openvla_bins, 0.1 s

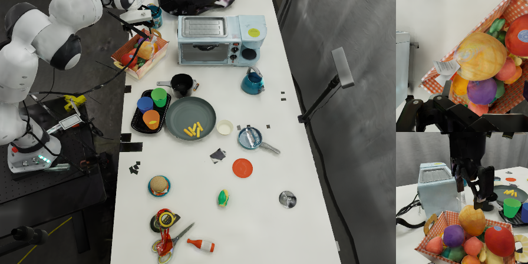R -279 -481 1364, 5 49 87, -98 17 -4, 88. Camera 1207, 1 -46 -89

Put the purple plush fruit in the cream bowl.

126 124 132 126 127 126 255
